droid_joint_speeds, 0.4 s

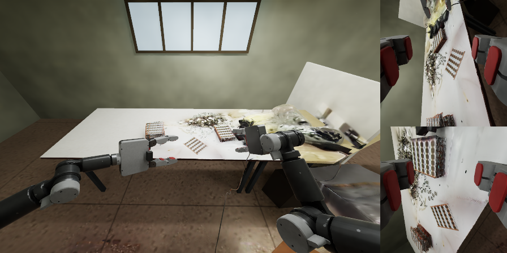R joints -58 109 -100 85 -13 -75 -87, 701 -314 115, 70 13 -70, -69 -10 -71, 105. L joints -107 -59 140 -114 -36 29 71, 551 78 200, 52 -78 -34, -46 7 -88, 106. Torso joints 59. Base. Camera 77 -1 713, 79 0 -61, 0 -100 0

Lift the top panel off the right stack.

[0.00, 0.00, 0.00, 0.00, 0.00, 0.00, 0.00, 0.00, 0.00, 0.00, 0.00, 0.00, 0.00, 0.00, 0.00, 0.00, 0.000, 0.050, 0.013, -0.004]
